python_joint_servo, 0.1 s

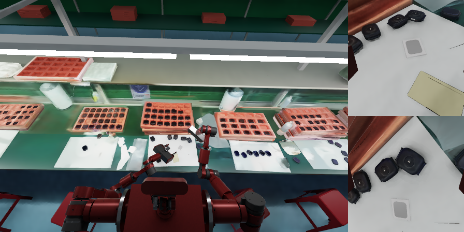R joints 142 -106 -76 -75 -14 104 33, 604 -212 122, 35 11 -93, -58 -75 -31, 91. L joints -96 -96 154 -109 16 62 -21, 481 -20 108, 60 -60 -53, -70 -71 0, 92. Camera -77 -17 1269, 62 -2 -78, 1 -100 2
right.servo_j([2.480, -1.841, -1.333, -1.303, -0.248, 1.812, 0.583])
right.gripper.move(0.091)
left.servo_j([-1.681, -1.671, 2.685, -1.908, 0.287, 1.087, -0.366])
left.gripper.move(0.092)

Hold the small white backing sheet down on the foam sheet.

right.servo_j([2.538, -1.855, -1.456, -1.086, -0.181, 1.814, 0.680])
